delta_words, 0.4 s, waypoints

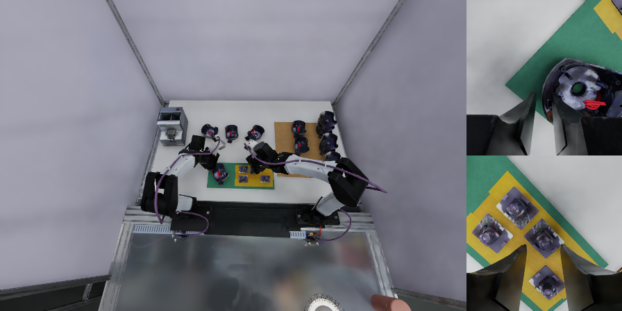R 84 894 418, -44 78 45, 73 1 69, 41. L -137 917 436, 47 82 33, 68 -10 -73, 18. Camera 966, -3 88 47, 100 3 0

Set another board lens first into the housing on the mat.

R left 2 down 33 away 2 tipnear 3 tipright 4 close 1 L left 1 near 2 tipaway 0 open 2
